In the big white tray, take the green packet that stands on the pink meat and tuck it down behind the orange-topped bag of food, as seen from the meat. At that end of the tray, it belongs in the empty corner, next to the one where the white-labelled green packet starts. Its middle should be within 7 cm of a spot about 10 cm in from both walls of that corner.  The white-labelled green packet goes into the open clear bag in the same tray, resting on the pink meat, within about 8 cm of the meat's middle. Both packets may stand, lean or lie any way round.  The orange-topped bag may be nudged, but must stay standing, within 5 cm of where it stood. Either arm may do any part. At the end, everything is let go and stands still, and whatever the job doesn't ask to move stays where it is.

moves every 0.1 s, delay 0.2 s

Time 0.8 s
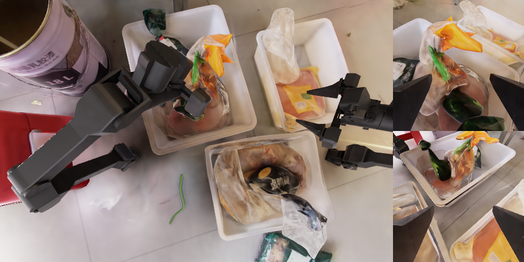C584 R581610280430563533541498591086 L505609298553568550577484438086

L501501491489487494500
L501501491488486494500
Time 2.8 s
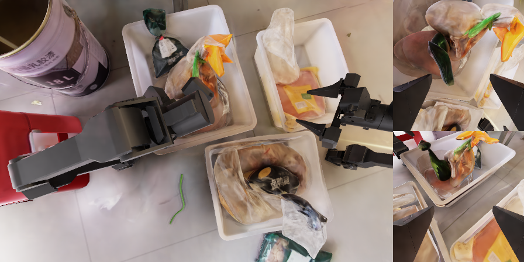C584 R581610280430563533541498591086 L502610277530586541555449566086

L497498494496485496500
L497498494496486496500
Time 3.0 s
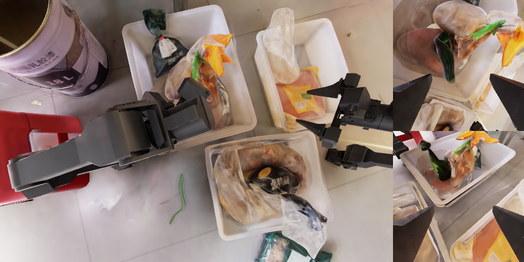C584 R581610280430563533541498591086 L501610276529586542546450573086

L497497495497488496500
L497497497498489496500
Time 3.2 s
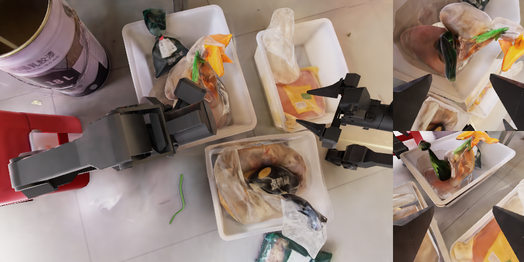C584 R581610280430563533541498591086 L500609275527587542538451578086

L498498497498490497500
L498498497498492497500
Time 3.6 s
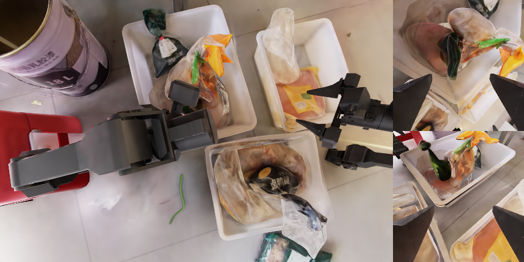C584 R581610280430563533541498591086 L499609273524587542524452584086

L499498499500497499500
hold
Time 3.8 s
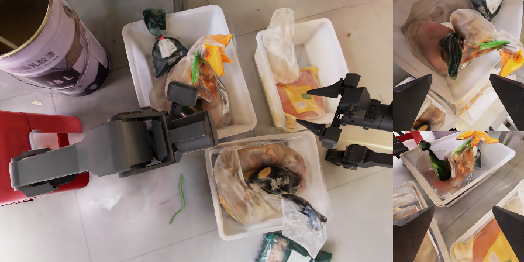C584 R581610280430563533541498591086 L499609273524587543522452585086

hold
hold
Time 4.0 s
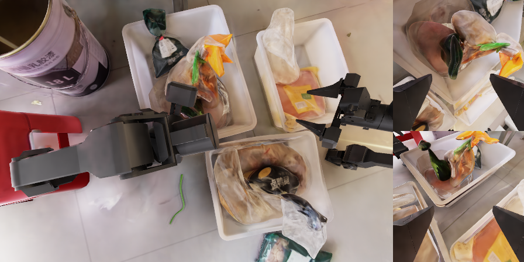C584 R581610280430563533541498591086 L499609273523587543520452586086

hold
hold
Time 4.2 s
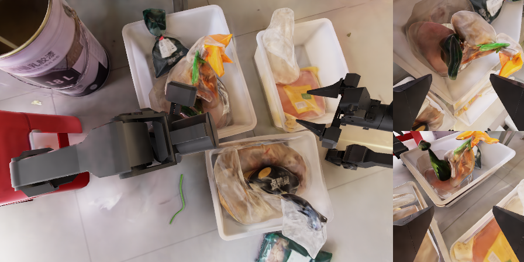C584 R581610280430563533541498591086 L499609273523587543520452586086

L502505501
L503511503
L503513504500499501493
L502513504500499501493
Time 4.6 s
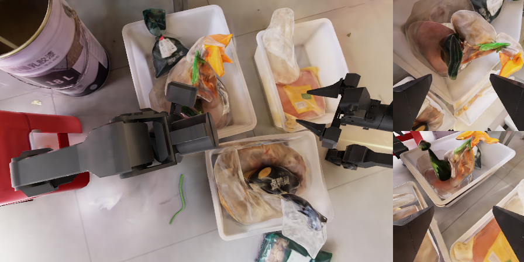C584 R581610280430563533541498591086 L499610273524587543520452585086

L502513503500499501493
L502514504
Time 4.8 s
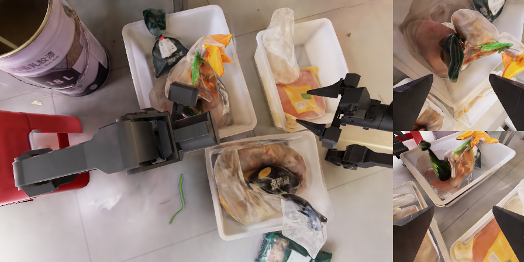C584 R581610280430563533541498591086 L500613274523587543520452586075

L502513504500500501494
L501513504
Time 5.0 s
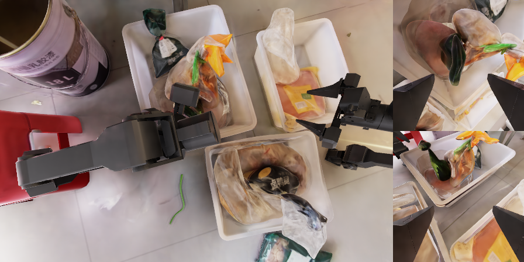C584 R581610280430563533541498591086 L501615274522587543520452586076

L501513504500500501495
L501514504
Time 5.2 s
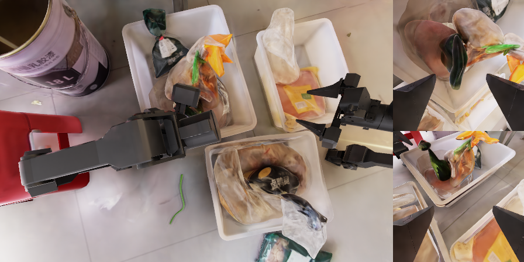C584 R581610280430563533541498591086 L501618275522587544520452586073

L501513505500499501495
L502513505
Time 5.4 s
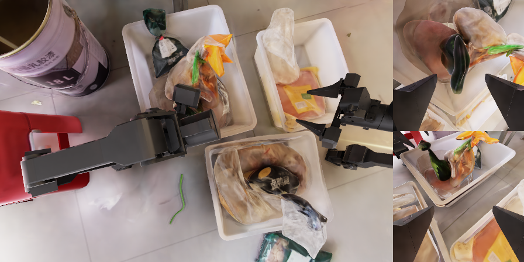C584 R581610280430563533541498591086 L501621276521588544520453586069

L502512504500499500495
L502513504
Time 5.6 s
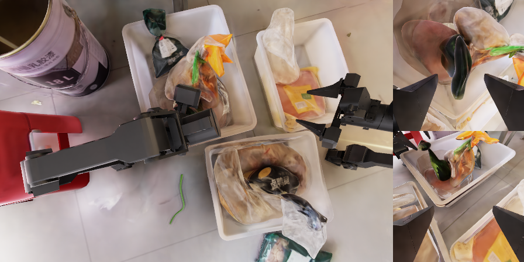C584 R581610280430563533541498591086 L501623277520588544520453586064

L501511504500500501495
L500508504
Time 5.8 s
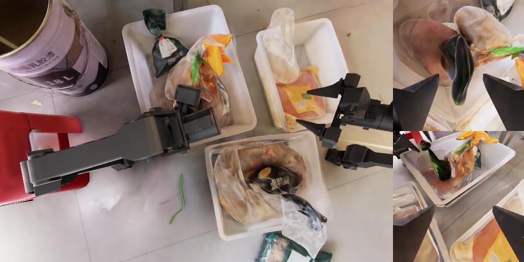C584 R581610280430563533541498591086 L502626278520588544519453586063

L500504502500500500460
L500502501499500500460
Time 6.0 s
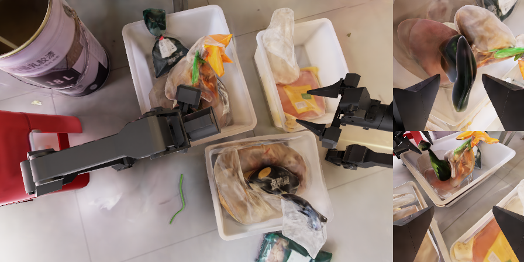C584 R581610280430563533541498591086 L502627279520588544520453586058

L500501500500500500460
L500500500500500500476
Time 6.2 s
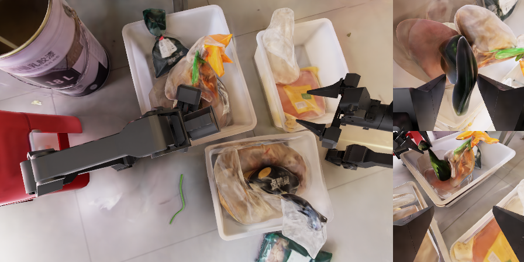C584 R581610280430563533541498591086 L502628279520588544520453586025

L499501500500500500481
L500500500500500500481
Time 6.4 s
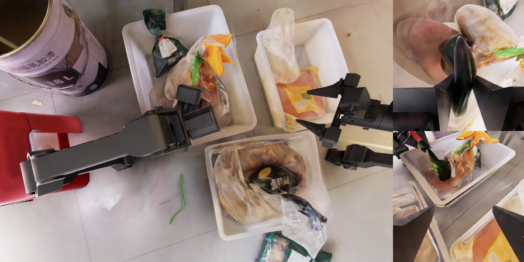C584 R581610280430563533541498591086 L502628279520588544520453586020

L499501500500500500481
L498495499500500498490
